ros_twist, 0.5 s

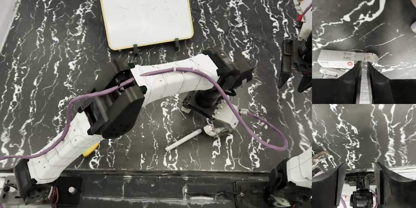R 271 -355 132, 7 0 -100, -18 -98 -1, 49. L 259 -90 21, 10 4 -99, -87 49 -7, 8. Camera -108 7 707, 47 0 -88, 2 -100 1

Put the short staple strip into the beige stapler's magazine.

right_twist: {linear: {x: 0.000, y: 0.000, z: 0.000}, angular: {x: 0.00, y: 0.00, z: 0.00}}
right_gripper: {position: 0.050}
left_twist: {linear: {x: 0.000, y: 0.000, z: 0.000}, angular: {x: 0.01, y: 0.00, z: 0.00}}
left_gripper: {position: 0.008}
